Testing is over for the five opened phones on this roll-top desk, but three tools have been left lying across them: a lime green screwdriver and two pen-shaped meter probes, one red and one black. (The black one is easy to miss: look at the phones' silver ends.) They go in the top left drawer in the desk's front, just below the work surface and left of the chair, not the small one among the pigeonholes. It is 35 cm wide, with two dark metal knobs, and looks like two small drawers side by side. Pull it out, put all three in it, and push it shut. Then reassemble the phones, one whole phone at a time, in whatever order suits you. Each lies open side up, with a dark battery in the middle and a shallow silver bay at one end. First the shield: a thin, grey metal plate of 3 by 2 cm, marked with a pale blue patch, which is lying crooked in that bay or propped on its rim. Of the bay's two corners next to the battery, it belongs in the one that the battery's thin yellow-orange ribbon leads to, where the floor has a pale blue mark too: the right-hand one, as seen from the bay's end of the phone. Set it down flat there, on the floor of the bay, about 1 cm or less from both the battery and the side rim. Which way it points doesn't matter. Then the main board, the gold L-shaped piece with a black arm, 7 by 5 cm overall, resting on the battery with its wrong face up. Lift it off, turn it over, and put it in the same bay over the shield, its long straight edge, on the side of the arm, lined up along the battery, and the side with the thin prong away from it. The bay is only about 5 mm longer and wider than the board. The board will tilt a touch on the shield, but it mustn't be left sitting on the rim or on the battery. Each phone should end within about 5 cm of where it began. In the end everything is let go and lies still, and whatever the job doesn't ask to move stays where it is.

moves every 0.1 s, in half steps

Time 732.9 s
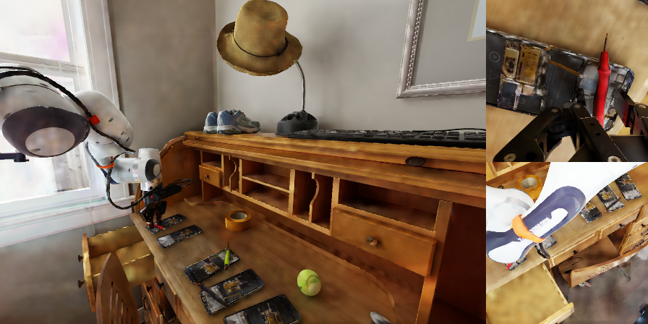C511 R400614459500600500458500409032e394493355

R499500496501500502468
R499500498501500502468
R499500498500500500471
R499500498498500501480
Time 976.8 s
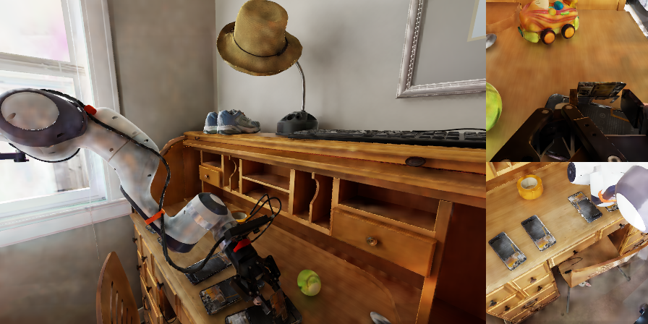C511 R519605350557544431423500436045e396503358

hold
hold
hold
R503498501500500500523
R501498502500500500523
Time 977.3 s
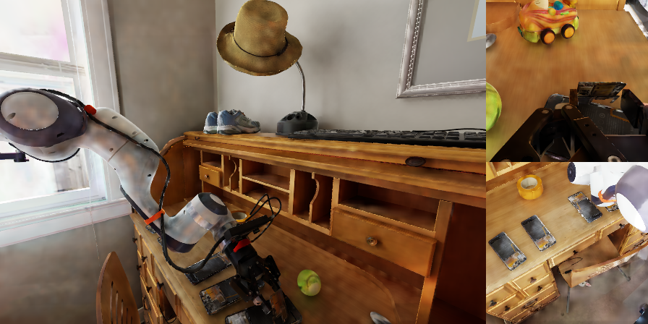C511 R519605350557544431423500436045e396503358

R501498502500500500523
R501500502500500500516
R500494500500500500508
R500488500
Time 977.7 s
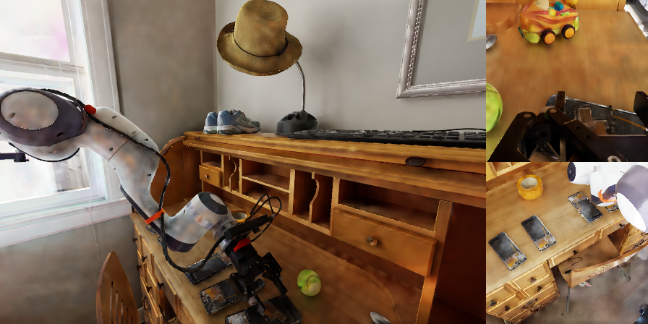C511 R519604350557544431423500436068e396502358

R500476500503500503500
R498466501504500505500
R494472502519500517500
R491484505531500527500
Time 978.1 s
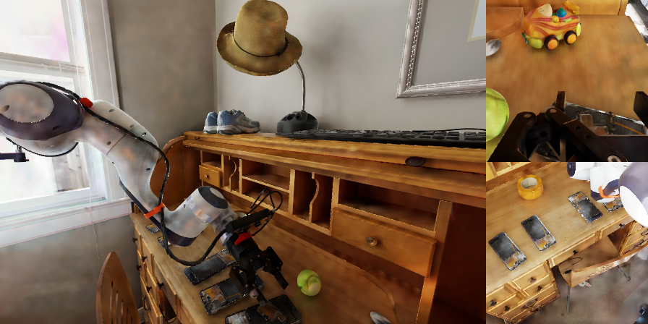C511 R519600351557547432424500435068e396499356

R486504507548502540500
R484514508560502549500
R484520508565502553500
R482522510567502553500
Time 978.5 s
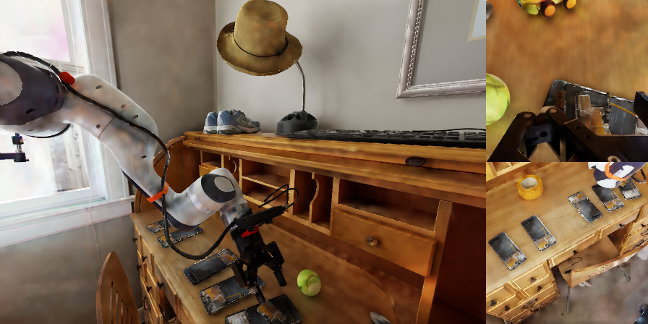C511 R518601353542574448423498436068e400490345

R481524513567502553500
R481528517567500553500
R484530520567500551500
R488532521567502551500
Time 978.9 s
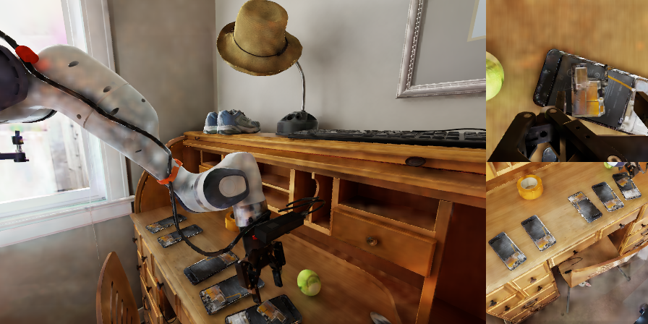C511 R515602354522594472424498436068e405486331

R493538517556502544500
R500546517547502537500
R505554515532502525500
R508558516520504516500
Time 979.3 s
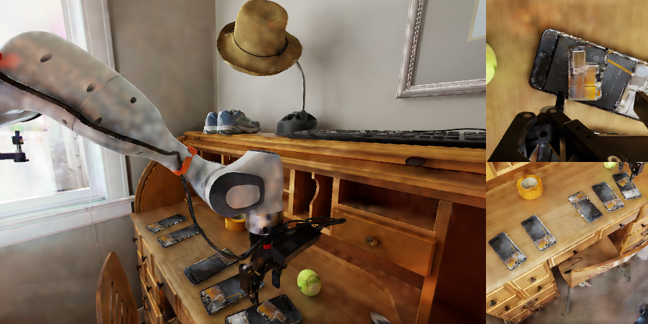C511 R512604355503600496424499435068e409488320

R509552514512504509500
R508542512508504506500
R509532507506504506500
R510526503506504504500
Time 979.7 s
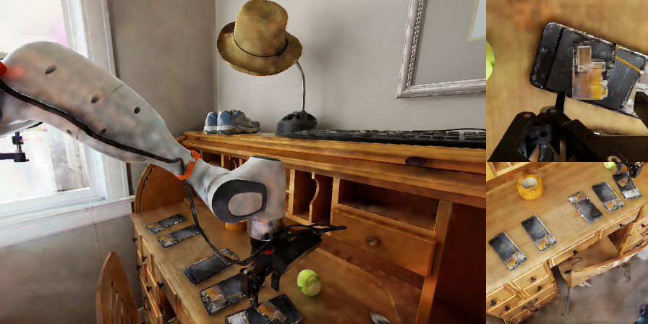C511 R512606357501600498425499434068e411491320

R511524500506506504500
R508526499506506504500
R509524497503504503500
R509518495
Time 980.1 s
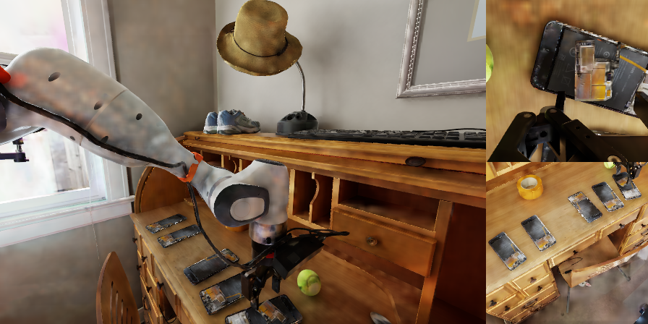C511 R513609357499600500423500436068e411494320

R507510495
R504500499
R502494499
R498492501
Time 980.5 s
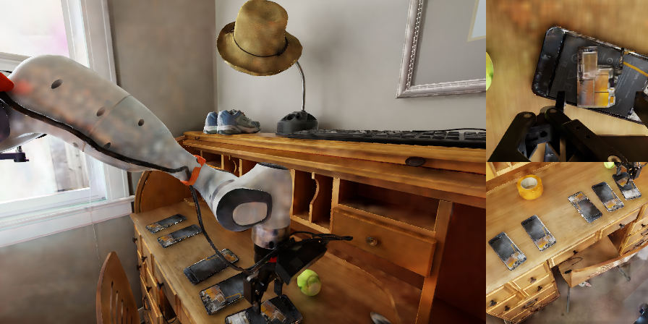C511 R514610357499600500423500436068e412496320

R498494501
R496498499
R496498499
R495498498
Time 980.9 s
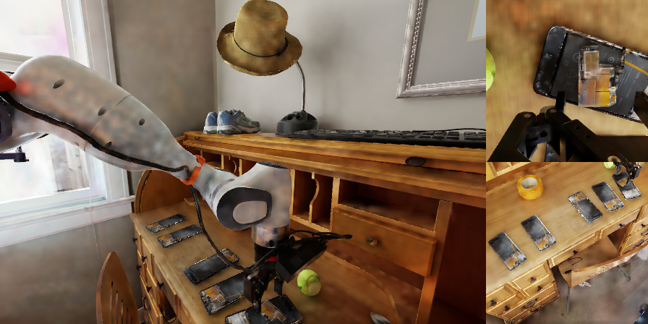C511 R514610357500600500423500436068e412496320

R495498498
R497496497
R495496498
R495496498
R496496499
R495502498500500500490
R494508496500498500490
R496518495500498500492
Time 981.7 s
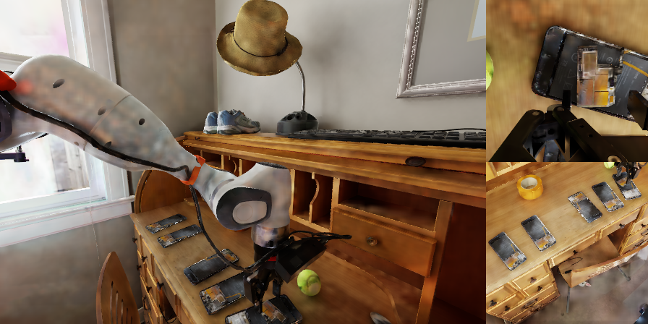C511 R514610357499600500423499436058e412495320

R500524494
R502526495502496499500
R506526498
R507524502
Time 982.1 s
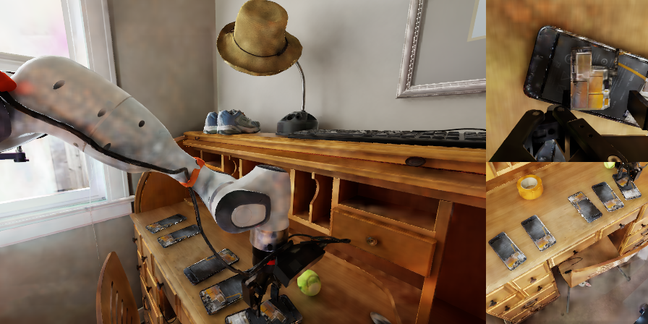C511 R512612356498600499424498435057e412495320

R510522503
R512520504
R512518504
R512518504
R512518504
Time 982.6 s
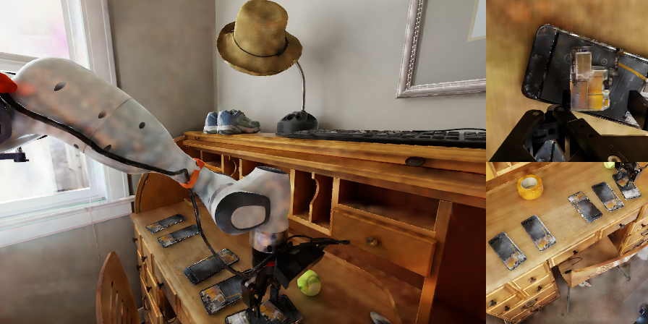C511 R512613356498600499424498435057e412496320

R512516504
R511512502
R509506501
R507500502
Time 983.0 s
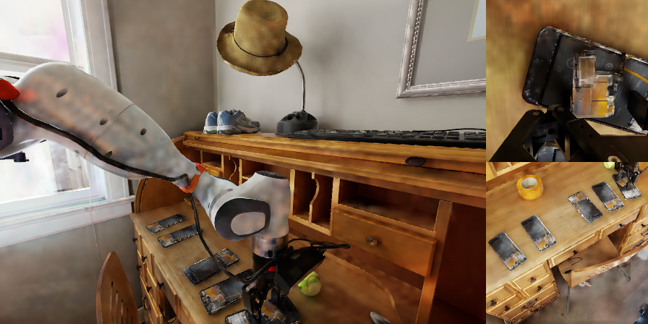C511 R513615356499600500424499435057e413497320

R506496504
R504496505
R501498504
hold
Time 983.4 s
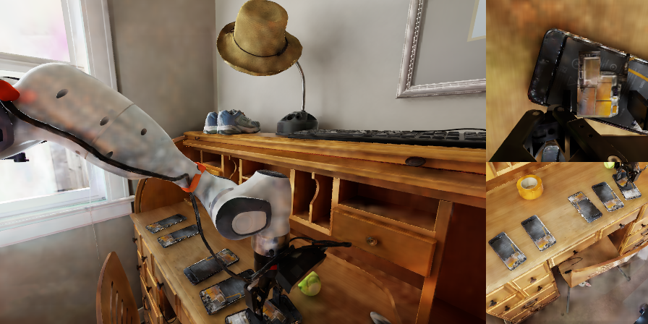C511 R514614356500600501424500435057e413498320

hold
R497500497
hold
hold
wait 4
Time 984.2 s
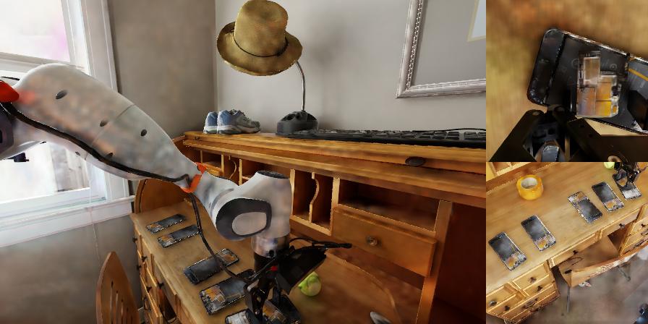C511 R514615356499600501424500435057e413498320

R497498499498500501460
R499500498498500501460
R499500498498500501460
R500500500498500501460
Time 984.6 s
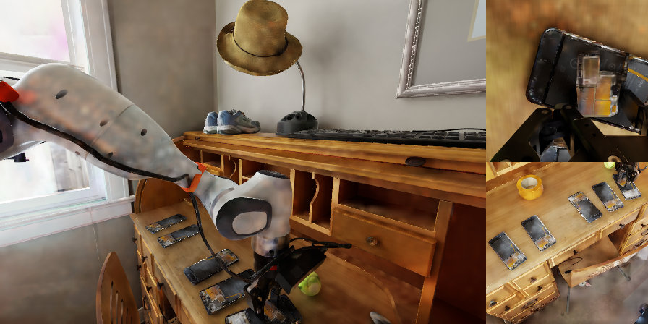C511 R514615356499600500424499435046e413498320

R500500500497500499460
R500500500499500498460
R501496502
R501492502
R501482502
R500472500
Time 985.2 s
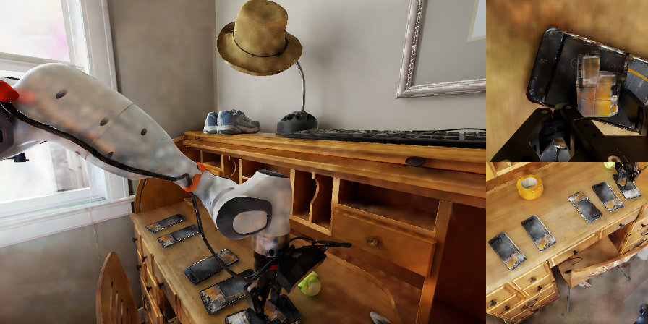C511 R514614356499600500425499434046e413498320

R490466495500506500490
R478460491498510501490
R456462484498520501490
R436468476499528503490
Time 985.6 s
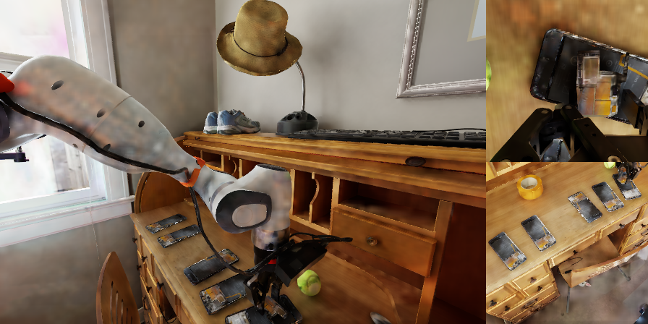C511 R513611356499600500422499437046e412495320

R421476468501536502490
R413482463500540500490
R413490463501542497490
R413496465501540497490
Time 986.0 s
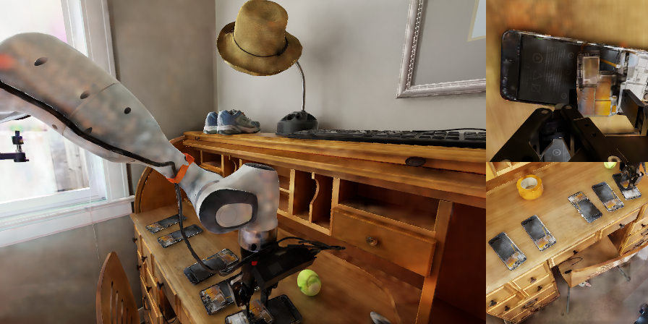C511 R505610353499600499413498450046e409487318

R428502470502532499490
R443506476504524499490
R462508482504518499490
R475508488503514497490
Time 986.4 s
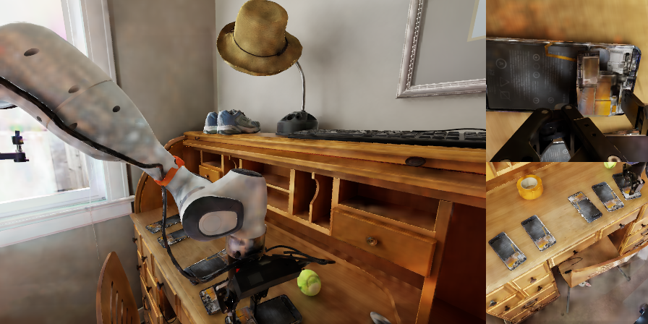C511 R498613350498600499410498457046e407482317

R484504491503512497490
R487502492503510497490
R491498493503510497490
R492498494503508497490
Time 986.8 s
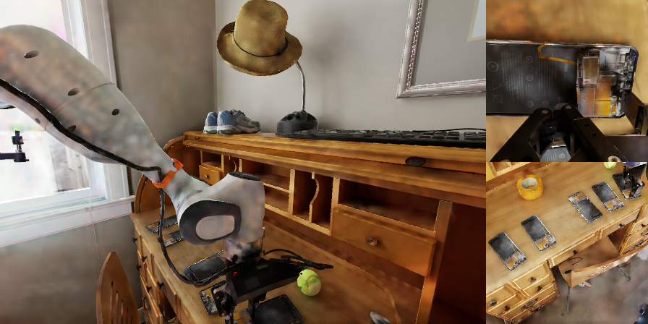C511 R497614350498600499409498458046e407482317

R492496494503508497490
R492496494503508497490
R494496494503508497490
R494494494503508497490
R492494494501508497490
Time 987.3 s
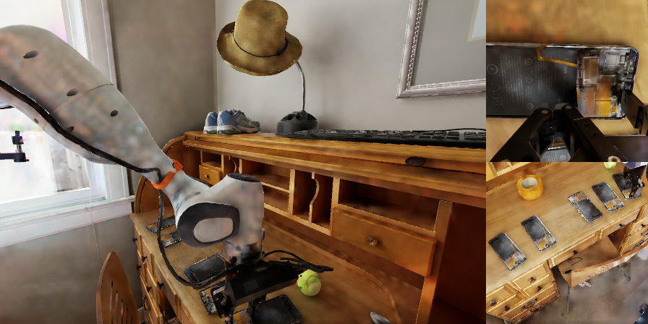C511 R497615350499600500408499460046e407482317

R492492496
R493492498
R496494501
R499496503
